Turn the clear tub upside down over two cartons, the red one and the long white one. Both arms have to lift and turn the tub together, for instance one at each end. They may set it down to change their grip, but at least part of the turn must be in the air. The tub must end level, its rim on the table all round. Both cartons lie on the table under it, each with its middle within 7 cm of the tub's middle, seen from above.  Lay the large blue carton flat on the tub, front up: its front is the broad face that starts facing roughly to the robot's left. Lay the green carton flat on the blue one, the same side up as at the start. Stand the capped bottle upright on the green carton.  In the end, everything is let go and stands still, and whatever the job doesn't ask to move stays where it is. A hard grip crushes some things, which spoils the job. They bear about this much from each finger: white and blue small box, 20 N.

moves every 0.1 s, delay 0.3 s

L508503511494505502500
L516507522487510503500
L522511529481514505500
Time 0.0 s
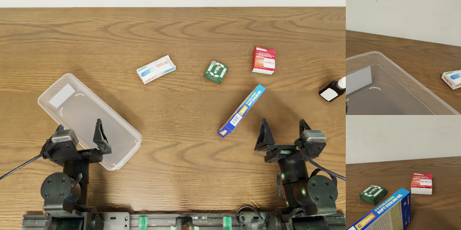C571 R569653303503508600599512496094 L442651303488515598598486514094

L527499532484518506500
L529489535487519506500
L530488536488520506500
L530488536488520505500
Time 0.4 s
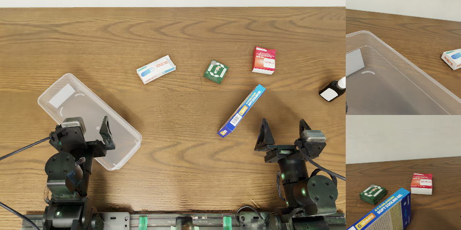C571 R569653303503508600599512496094 L446660310496537593599491508094

L530490535488520505500
L530490536488521505500
L530490537488521505500
L530490538489521505495
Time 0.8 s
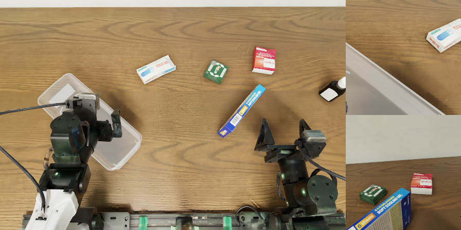C571 R569653303503508600599512496094 L454664321510558581600494492094

L531490538489521504495
L530491538491521505494
L530491539492522506500
L530492539494524508495
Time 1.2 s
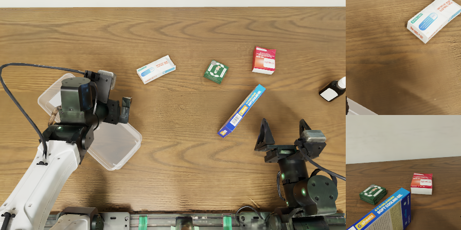C571 R569653303503508600599512496094 L463668330520576562597494475090

L530493540496525510500
L529494539498526510500
L528496538498526510500
L527497538497526511495
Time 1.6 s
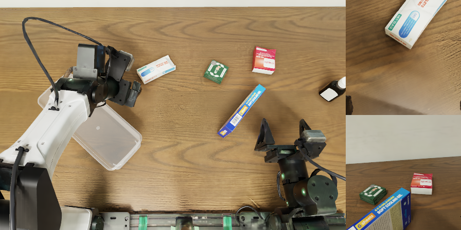C571 R569653303503508600599512496094 L471670340525587543590495457084

L527498539497525511495
L519496530501519507500
L516498527502517507500
L513498524500516507500
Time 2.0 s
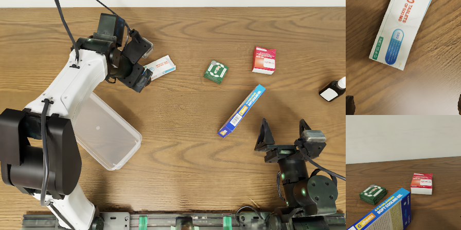C571 R569653303503508600599512496094 L480673349525593526577497436079

L516500527500516507500
L513501520501512505500
L510501516502511504500
L508501513501510504500
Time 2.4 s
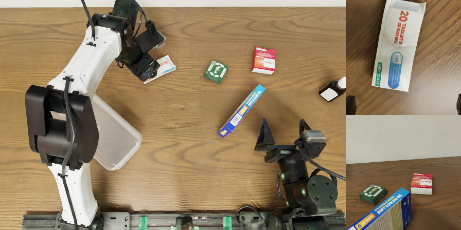C571 R569653303503508600599512496094 L484675355522596518567499425079

L508502514501509504500
L508504512501509504500
L508504511501508503500
L508503511501508503500
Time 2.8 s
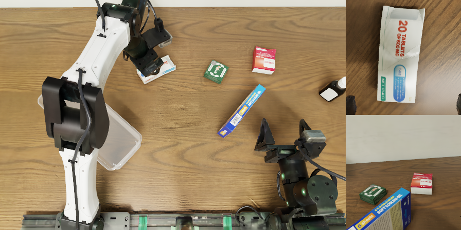C571 R569653303503508600599512496094 L486677357519597513560499420079

L508502511501508503500
L507501509502507502500
L506500507502505501500
L504498505502504501500
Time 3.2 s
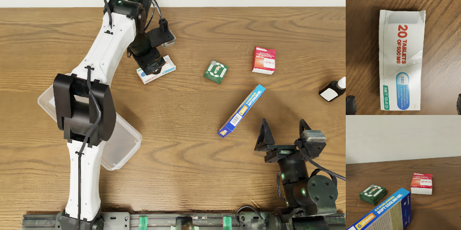C571 R569653303503508600599512496094 L487679359517598510555499417079

L504497506503503500500
L504498505502503500500
L504498505502502500500
L504498504
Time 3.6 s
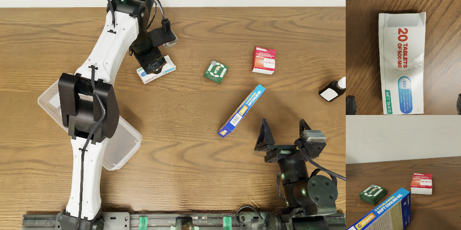C571 R569653303503508600599512496094 L487680359516598509553499415079

L503499501
hold
hold
hold
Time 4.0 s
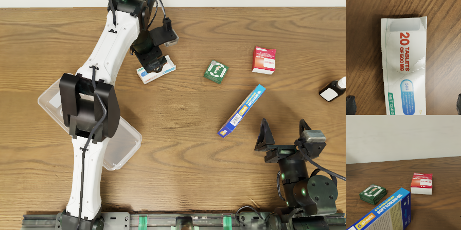C571 R569653303503508600599512496094 L488679360516598510552500414079

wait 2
L501513502
L501524503
L501527499
L500531492495499501500
L500529493496499501500
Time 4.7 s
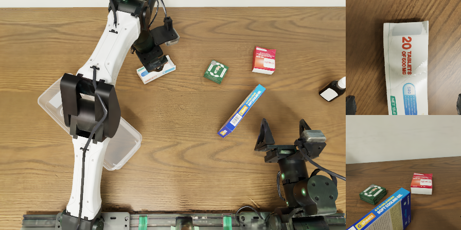C571 R569653303503508600599512496094 L489680363517597515551504414079

L500526494497499501500
L499523493496498501500
L499520492496498501500
L499518493497498501500
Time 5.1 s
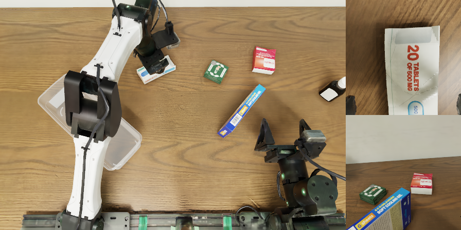C571 R569653303503508600599512496094 L489687363517598514551503414079

L499517493497499501500
L499517492497499500500
L499518493496499500500
L499517492496498500500
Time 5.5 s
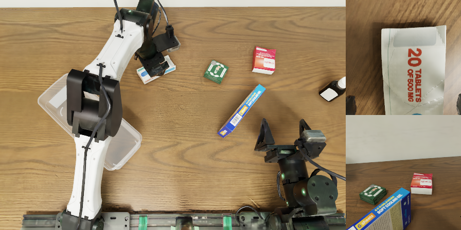C571 R569653303503508600599512496094 L490691363516598514551503414079

L499513493497498500500
L499509493497498500500
L499508492497499500495
L499507493497499500495
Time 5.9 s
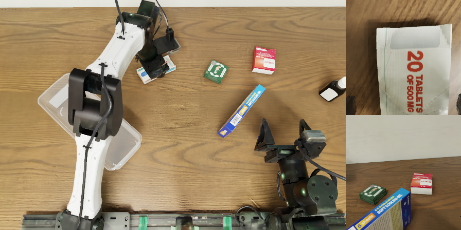C571 R569653303503508600599512496094 L490694363516598513551503414079

L499507492497499500495
L500505494498499500495
L500502496499499500495
L501498500500499500495
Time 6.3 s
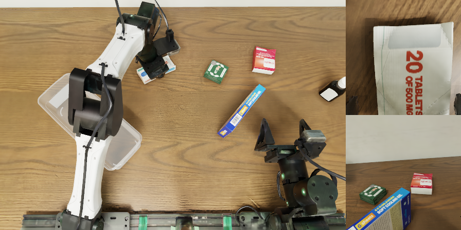C571 R569653303503508600599512496094 L489695362516598512551502414074

L501497501500500499495
L501496501501500500495
L501496501501500500495
L501497501501500500495
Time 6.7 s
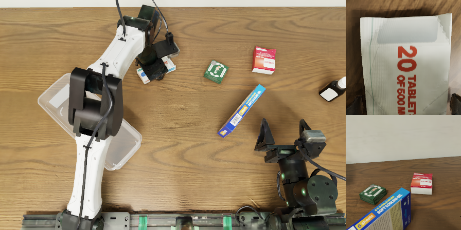C571 R569653303503508600599512496094 L489697361516598510552501415067

L500497501501500500495
L500497501500500500495
L500497501500500500495
L500497502501500500495
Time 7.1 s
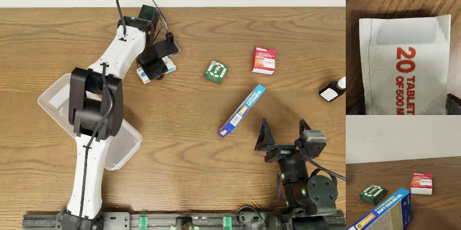C571 R569653303503508600599512496094 L489697361516598510552501415060

L500497503501500499495
L500497502501500499495
L500497502
L500497502
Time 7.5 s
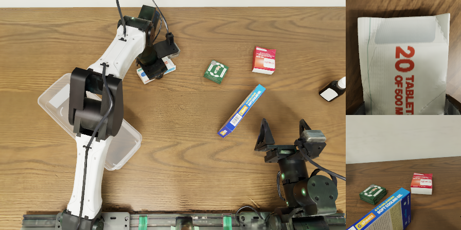C571 R569653303503508600599512496094 L489697360515598510552500415053

L500497502
L500497502
L500497502
L500497502
L501497502
L501497501
L501497501
L501498501
L500498501
L500498501
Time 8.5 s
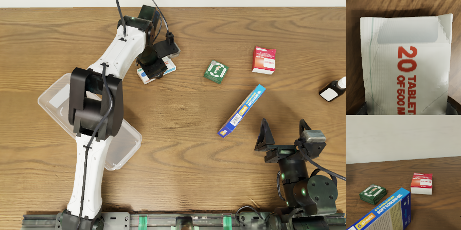C571 R569653303503508600599512496094 L490696361516598510552500415052

L500498501
L501498501
hold
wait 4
L497486492501502502500
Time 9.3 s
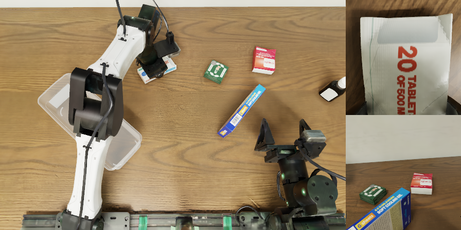C571 R569653303503508600599512496094 L490696361516598511552501415052

L495473485501504503500
L490473472503511506500
L486481462505517509500
L488496468503515509500
L488506463502518512500
L486512459503520513500
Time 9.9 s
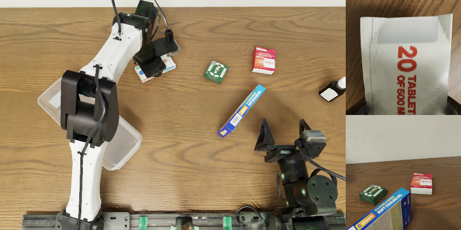C571 R569653303503508600599512496094 L488686356516598515547506412052

L487511464501517512500
L487507464499517507500
L486509463497517503500
L487511465495515503500
